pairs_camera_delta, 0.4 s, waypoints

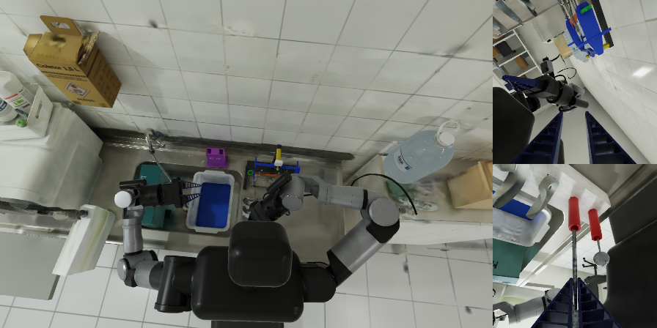R 6 256 980, -50 57 65, 51 80 -32, 8. L -182 103 975, 99 -12 6, -12 -99 -8, 29. Camera 1326, 1 -37 -93

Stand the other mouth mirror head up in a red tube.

R: position x=+0 y=+5 z=+7 rotation rx=+0.0 ry=+0.0 rz=-0.1 grip=-8 | L: position x=+0 y=+0 z=+0 rotation rx=-0.1 ry=+0.4 rz=-0.1 grip=+1
